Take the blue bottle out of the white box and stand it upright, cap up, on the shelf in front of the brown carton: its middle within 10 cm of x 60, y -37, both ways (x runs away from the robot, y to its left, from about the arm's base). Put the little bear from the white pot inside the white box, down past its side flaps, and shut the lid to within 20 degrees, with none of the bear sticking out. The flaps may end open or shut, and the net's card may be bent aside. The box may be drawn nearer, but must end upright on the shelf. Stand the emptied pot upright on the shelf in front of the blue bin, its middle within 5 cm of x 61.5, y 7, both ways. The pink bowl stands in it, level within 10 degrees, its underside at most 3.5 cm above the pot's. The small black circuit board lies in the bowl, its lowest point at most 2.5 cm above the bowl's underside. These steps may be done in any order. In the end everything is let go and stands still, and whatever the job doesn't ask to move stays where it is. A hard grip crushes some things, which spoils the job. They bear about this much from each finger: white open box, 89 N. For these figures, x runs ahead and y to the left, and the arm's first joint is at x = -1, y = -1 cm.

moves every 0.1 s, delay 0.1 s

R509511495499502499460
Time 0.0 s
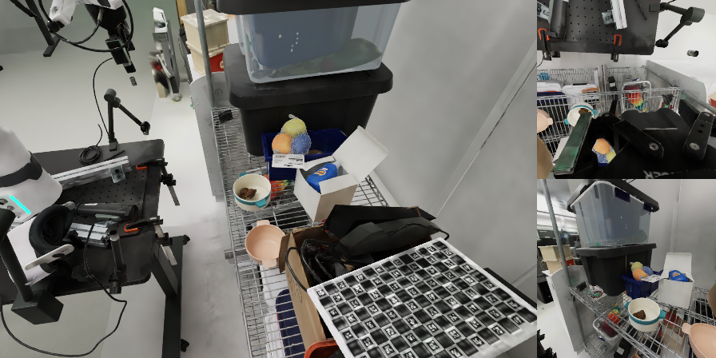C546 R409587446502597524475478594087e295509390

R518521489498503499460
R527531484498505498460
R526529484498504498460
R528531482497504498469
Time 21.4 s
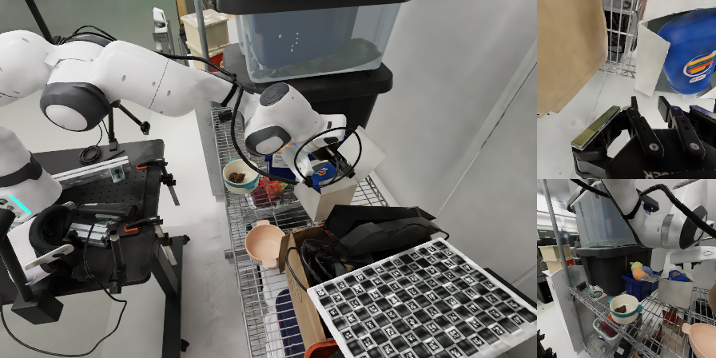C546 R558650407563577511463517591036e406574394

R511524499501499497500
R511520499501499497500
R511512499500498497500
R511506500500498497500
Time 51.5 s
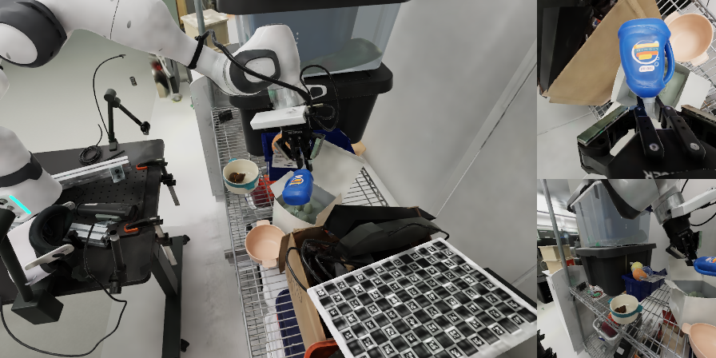C546 R524635393526589463415540535020e395542398

R504501500
R504501500
R503501500
R502501500
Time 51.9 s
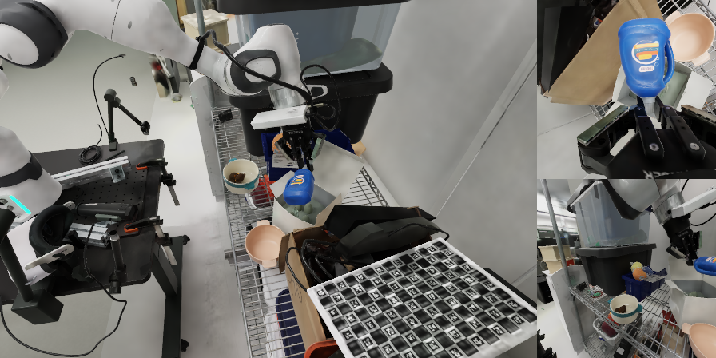C546 R525635393526589463416540536020e395543398

hold
hold
hold
hold
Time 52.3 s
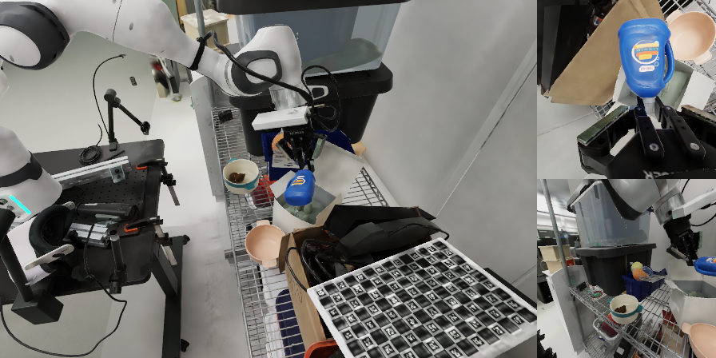C546 R526636393527589463416540536020e395543397

hold
R492498487505500498490
R485497475509500497490
R478495463513499495490
R476494467510498497490
R470491468511497497490
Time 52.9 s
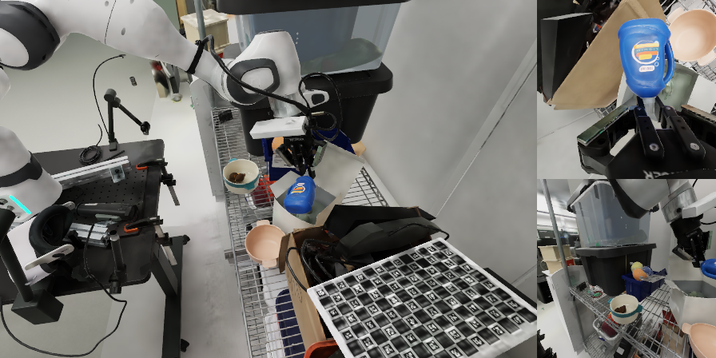C546 R525636384529591470419540542020e393540393

R466490472512496497490
R463489472514496496490
R467490479510496497490
R466490476510496497490
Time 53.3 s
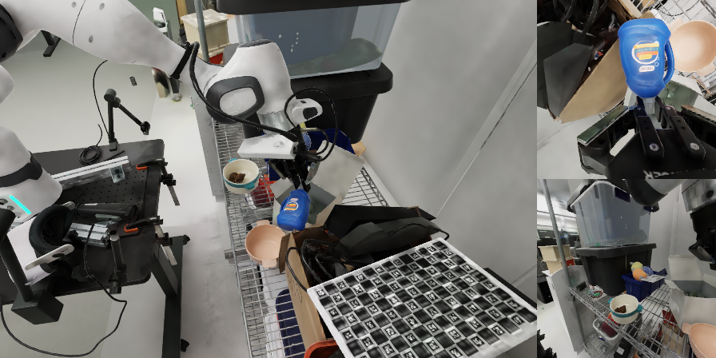C546 R520635374533593481420538547020e388535384

R465491477511496496490
R464490473513495495490
R469492478510496496490
R468491475510496496490
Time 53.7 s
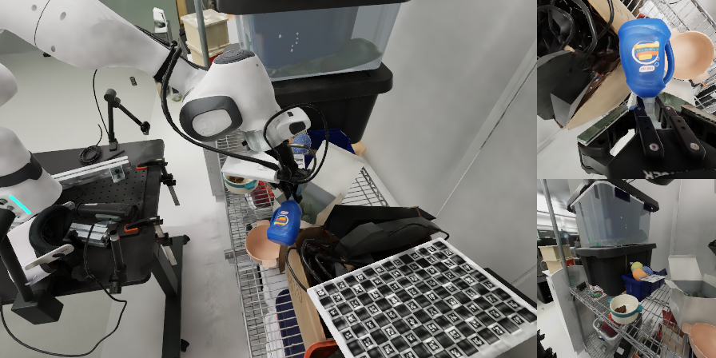C546 R514634364536593492422535552020e382531376

R468490476510496495490
R467489473512495494490
R465490467513496493490
R465491463515496493490
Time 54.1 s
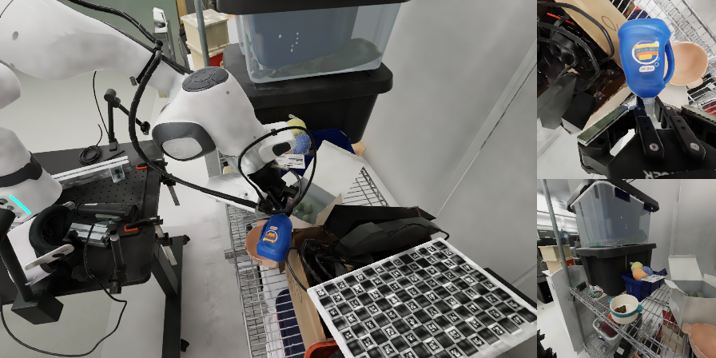C546 R508632355540592505423530556020e375528367

R469493470512496493490
R474496472514496492490
R478501474517497491490
R483506477521497490490
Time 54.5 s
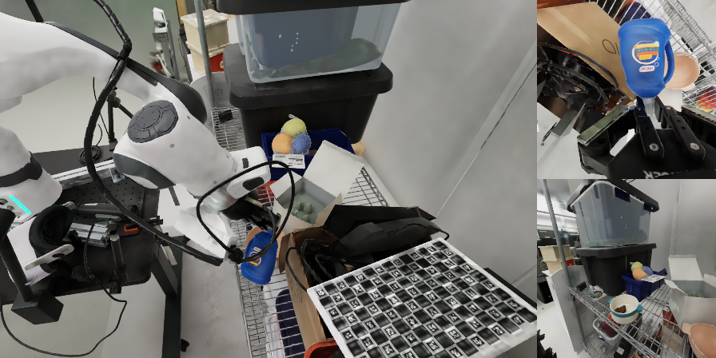C546 R500631343545587519425526561020e367529355

R486511476522496490490
R492514480524496489490
R500514483525496488490
R506513485525497487490
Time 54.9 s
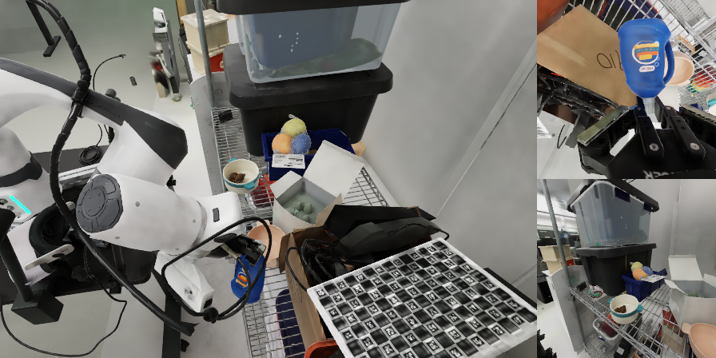C546 R494637334551577538427516566020e360538341

R509512485525497486490
R509513486525497486490
R509514486526498486490
R510519488526498485490
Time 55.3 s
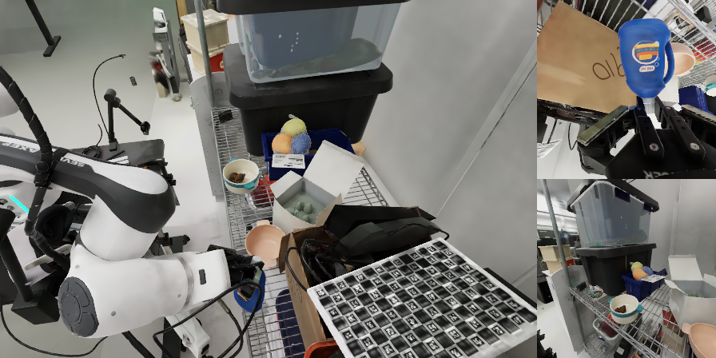C546 R494644330557561556428504569020e357554330

R510524489526499485490
R511526492524499485490
R511525493520499486490
R511520494517500488490
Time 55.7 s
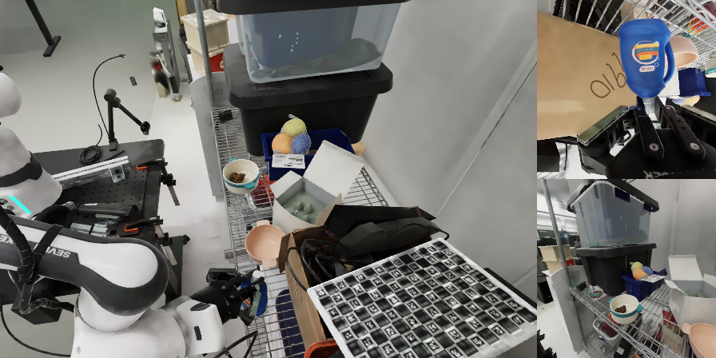C546 R495656328561540568428493569020e356573324

R510509495511500490490
R510504496507500492490
R509500497503499493490
R508498497501498494490
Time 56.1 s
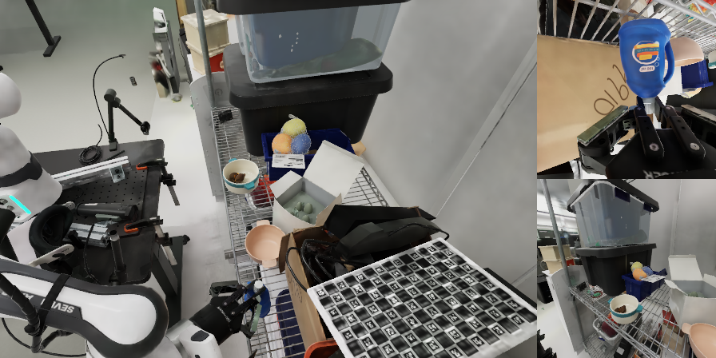C546 R496662327564529571428489569020e357586323

R506498498500498495490
R504499498500498495490e510502504
R503498498499498495490e509499504
R502500498498498496490
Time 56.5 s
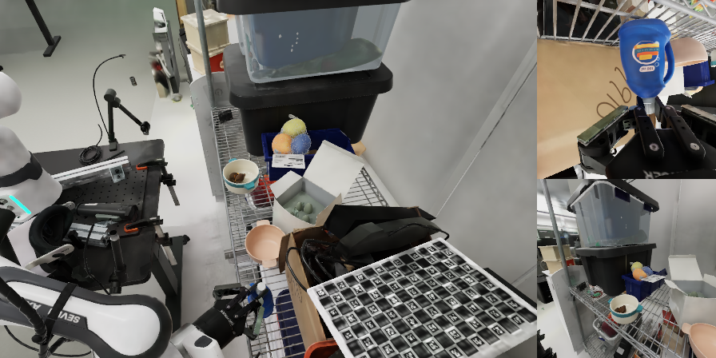C546 R497664327565525572428488569020e359589324

R501502498497498497490
R500504498497498498490
R499503499497498498490
R499503499497499498490
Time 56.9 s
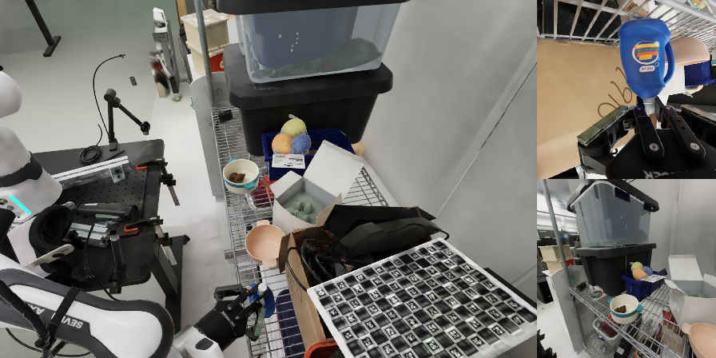C546 R498664327564525572428488568020e361589325

R499503499497499498490
R499503499496499498490
R499503499496499498490
R499503499496499498490
R499503499497499498490
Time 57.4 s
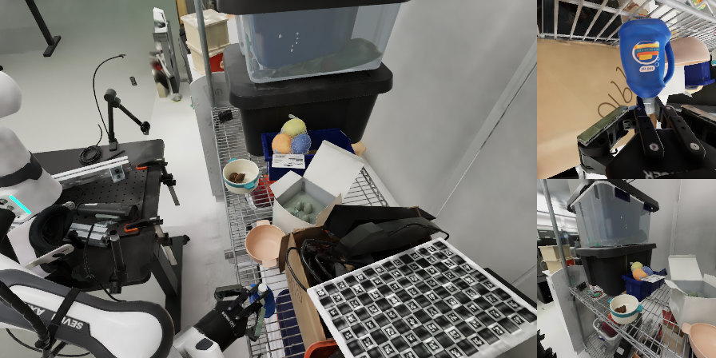C546 R498664327565524572427490568020e361589325

R499502499
R499502499
R499502498
R499502498
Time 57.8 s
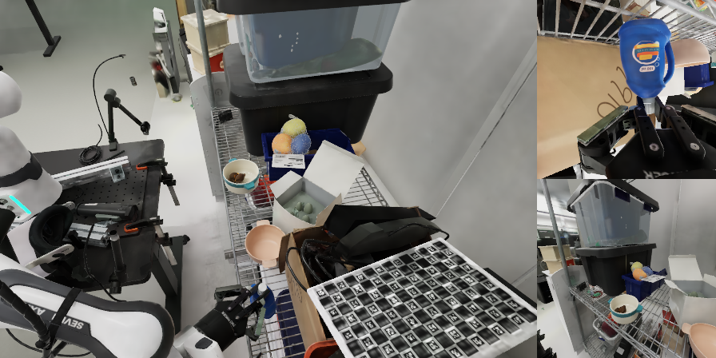C546 R498664327565524572427491568020e361589325

R499502498
R499502498499500501532
R499502498499500501532
R499502498499500501532
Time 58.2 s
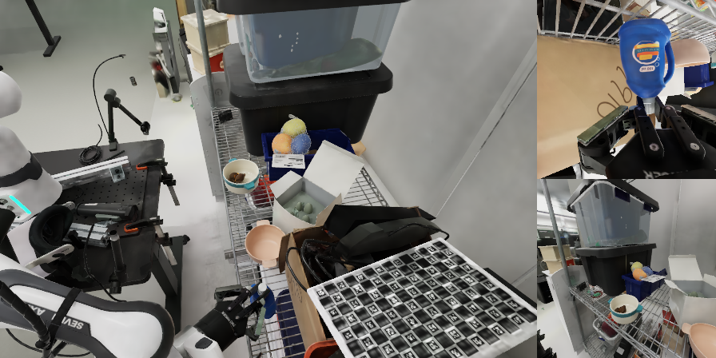C546 R497665327564525572427491568028e361589325

R500499499499500500523
R501496500500500500514
R501494501500500499505
R501494501
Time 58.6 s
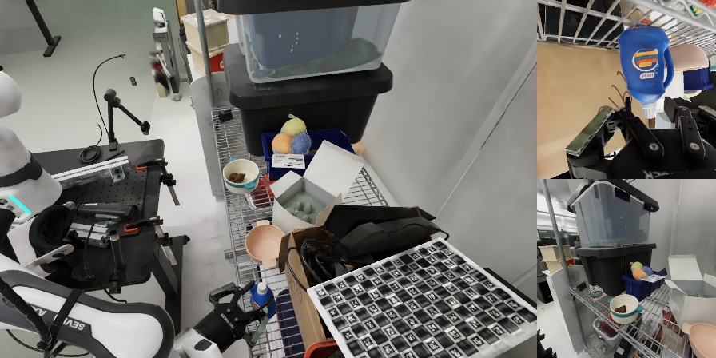C546 R497666327564526572427492568052e361590325

R501494501
R501495500
R500496500
R499498500
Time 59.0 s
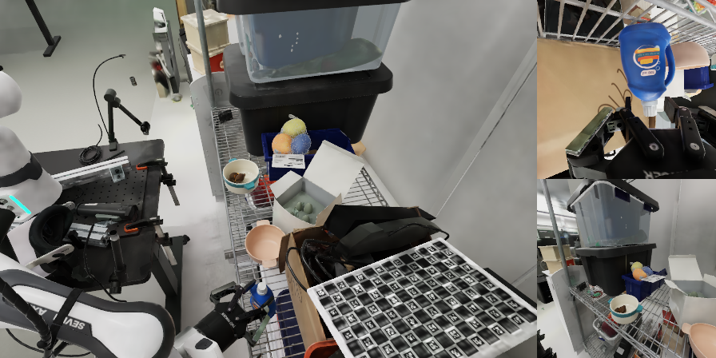C546 R498665327564525572427492568052e361590325

hold
hold
hold
hold
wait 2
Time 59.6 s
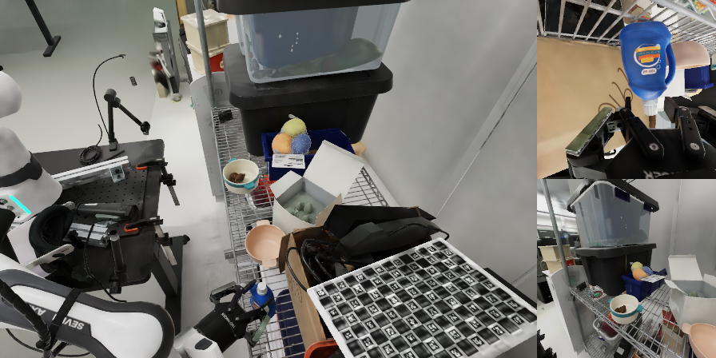C546 R498665327565525572427492568052e361589325

hold
hold
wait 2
R497482497500500501500
R495465494499501502500
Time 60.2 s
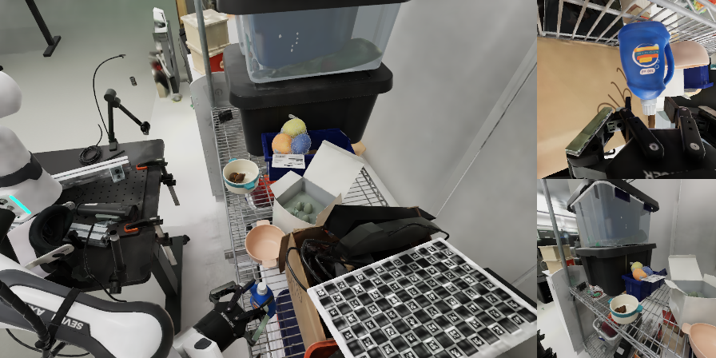C546 R497664327564525572427492568052e360587325

R495459496498505508500
R496460500497510515500
R496467508497513520500
R495473514496514524500
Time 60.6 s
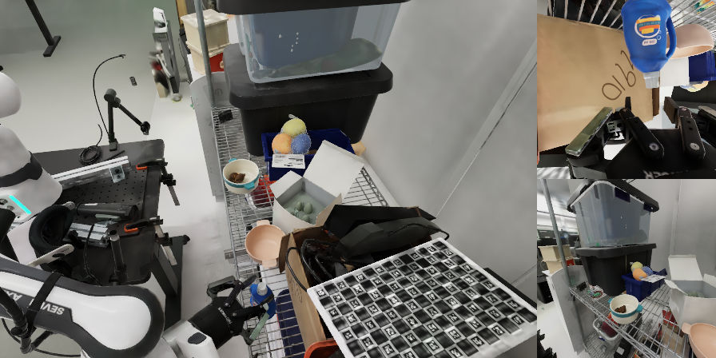C546 R498653324568531566434489574052e357577324

R495477516496515525500
R494478515495516526500
R494478512495517526500
R496477511494517526500
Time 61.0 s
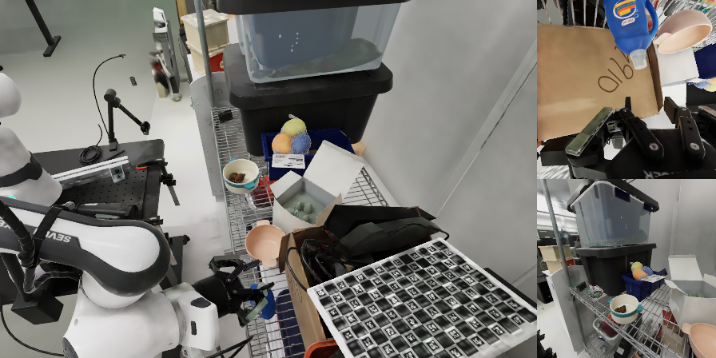C546 R498647329569548554449479583052e357558328

R498475510494517526500
R500473510494518525500
R501473515494518524500
R500474521494518523500
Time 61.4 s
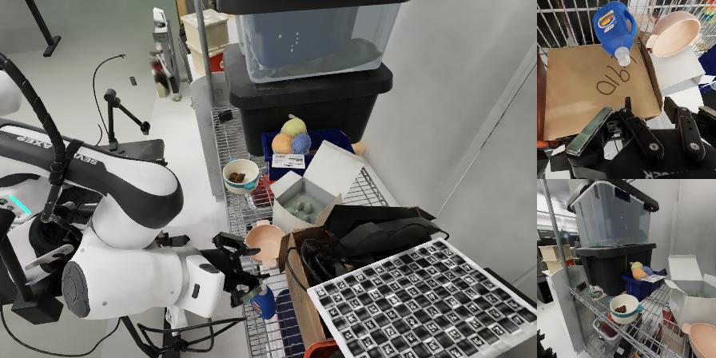C546 R497642332562567541469473591052e361542339

R498479532494517522500
R495484541494516520500
R496489537495512516500
R494493541496511514500
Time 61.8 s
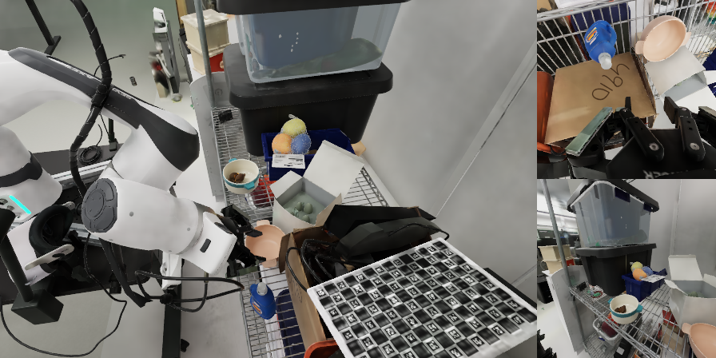C546 R495638341553580528489474596052e366529355

R493497542496510513500
R493500547496510513500
R497499539497507509500
R498497543497507509500
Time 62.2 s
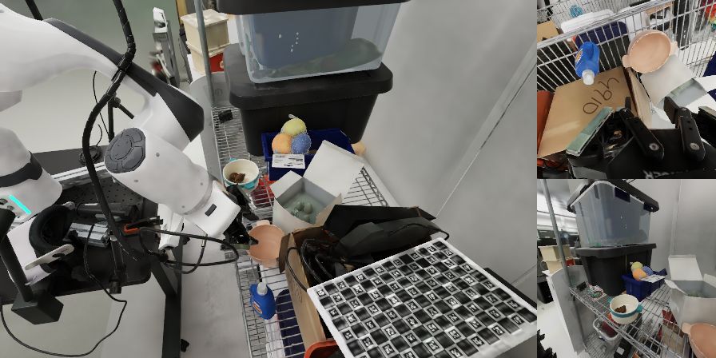C546 R492639352545587521502476597052e368523366

R497498545497507509500
R496499550497509511500
R499498544498507509500
R498498547498507509500
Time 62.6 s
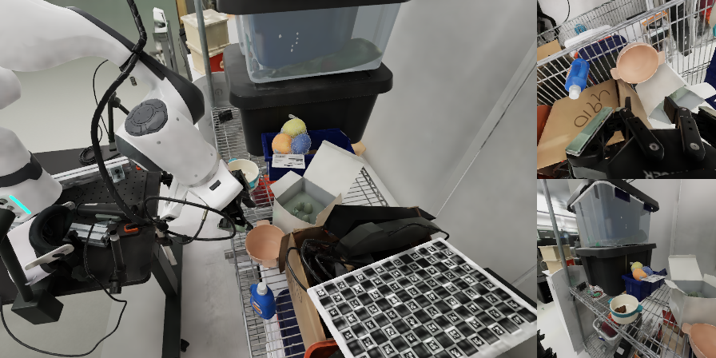C546 R489640363538591515511479597052e370520375

R497499548498507510500
R495501552497508512500
R496500545498506510500
R496500548498506511500
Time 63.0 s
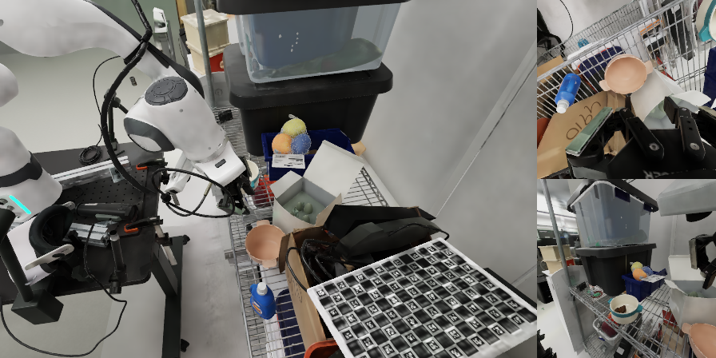C546 R487641374531594510521482596052e370518382

R494502548498506511500
R493503552497507513500
R496502544498505510500
R496504545498505510500
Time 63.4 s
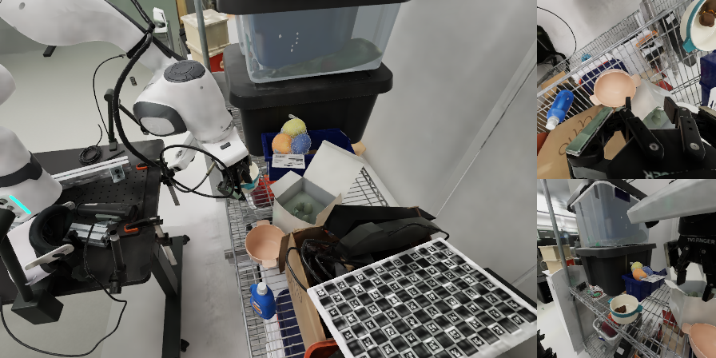C546 R484643386523597507529486595052e371518388

R497507545497505510500
R496510548497506510500
R500507541497504508500
R502511542497504507500
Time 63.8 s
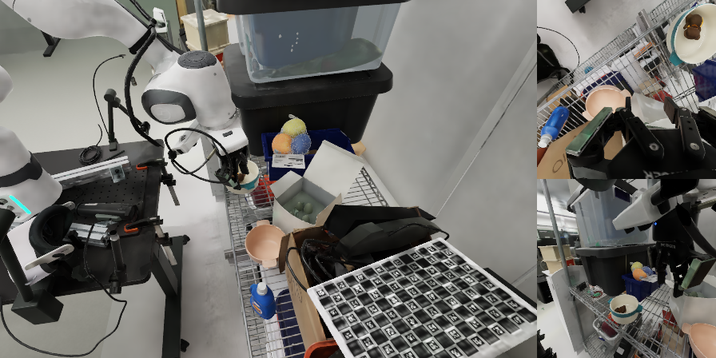C546 R480645397516599505535489593052e372518392

R502516543497504508500
R502521547497504508500
R505518540498502507500
R507522541498502506500e522517520
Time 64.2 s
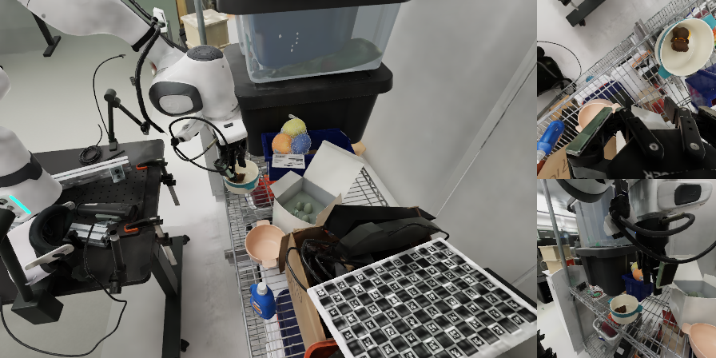C546 R477649407511599504539492592052e373519396

R507524541497502506500e523519521
R506528546497502506500
R507524542498502505500
R507525543498502505500
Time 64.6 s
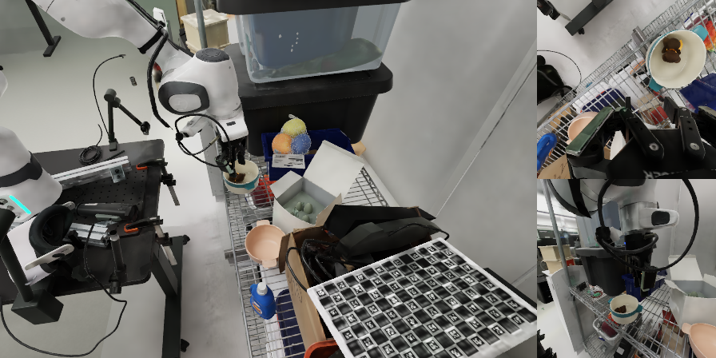C546 R476655416507600503542494591052e377521400

R507526541497502504500
R507526541497501504500
R507525540497501504500
R508523537497501504500
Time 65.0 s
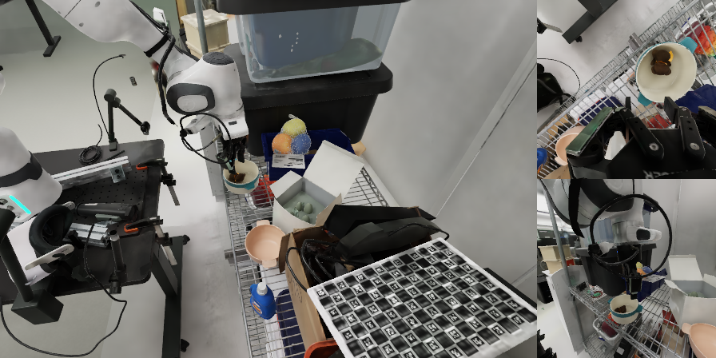C546 R474661425504600503544496590052e380524404

R509520532497501503500
R509517528497500503500
R508514524497500503500
R508512522497500502500
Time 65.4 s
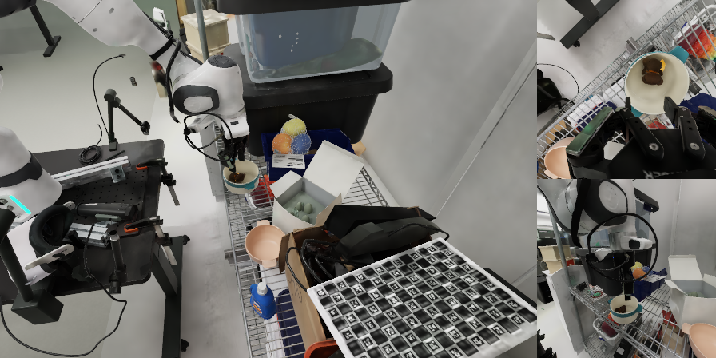C546 R474665431503600503545497589052e382527407

R508511520497500502500
R508510520497500502500
R507511520497499502500
R507511521497499502500
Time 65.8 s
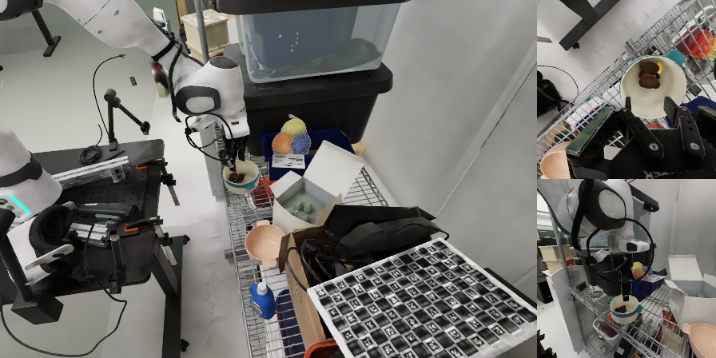C546 R474667433502600502546497589052e383528408

R507510519497499502500
R508508517497499502500
R508507515497499502500
R508506513497499502500
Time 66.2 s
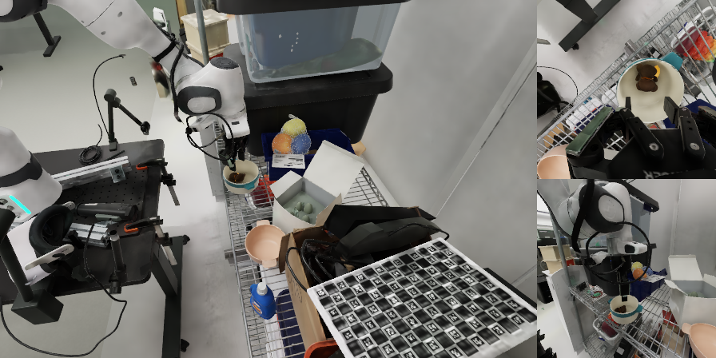C546 R473668434502600502546497589052e384529409

R508506513497499502500
R507505513497499502500
R509504513
R510502510
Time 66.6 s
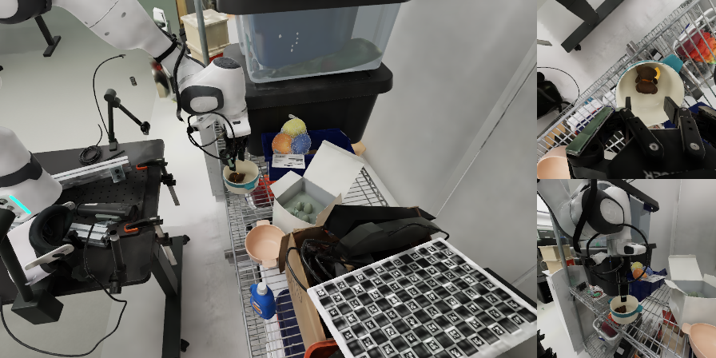C546 R473669436500600500545500589052e385530410

R509499505
R506498500
R503497498
R500497498
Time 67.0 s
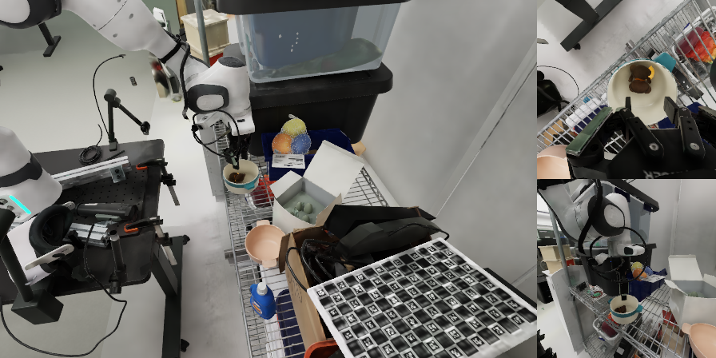C546 R476670438500600499545501589052e386532411

R498498499
R497498500
R497499500
R497499500
R497499500
R497499500
R497499500
R497499500
R497498500
R498498500
R499498500
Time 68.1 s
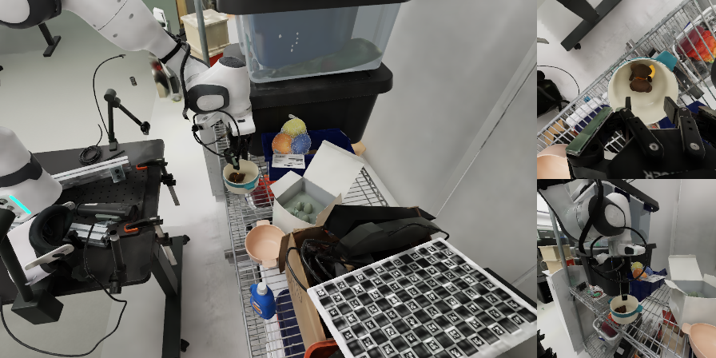C546 R476670438500600499545501589052e386532411

R499497500
R499498499
hold
hold
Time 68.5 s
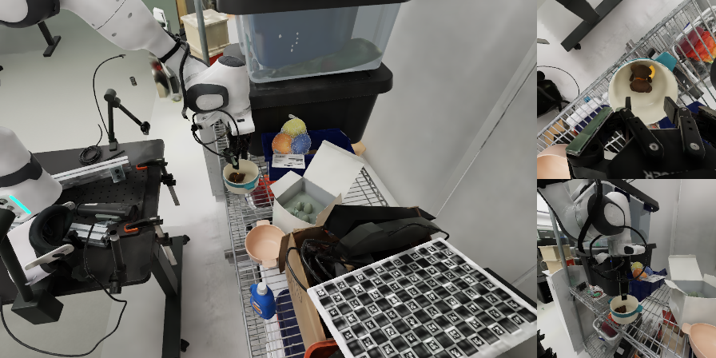C546 R475669438500600499545501589052e386532411

hold
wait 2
R501513500500502500500
R500525499500503500500
R500533499501504499500
